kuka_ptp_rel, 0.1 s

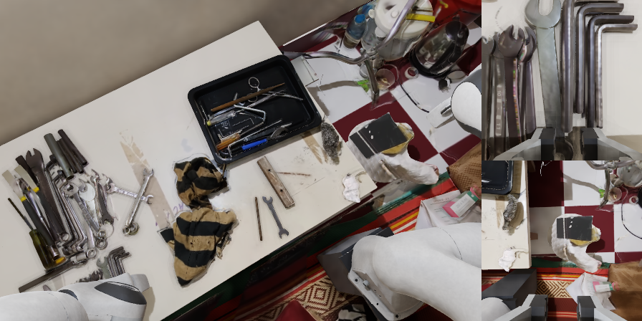R joints -22 -40 -27 -158 -20 119 15, 219 -573 297, -1 1 -100, -6 -100 0, 23. L joints 16 17 -25 -168 -56 187 99, 275 336 24, -1 -3 -100, -10 -99 3, 19. Camera 170 18 1015, 26 -15 -95, -50 -87 0

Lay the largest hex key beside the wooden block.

L: GRIP(20.9)
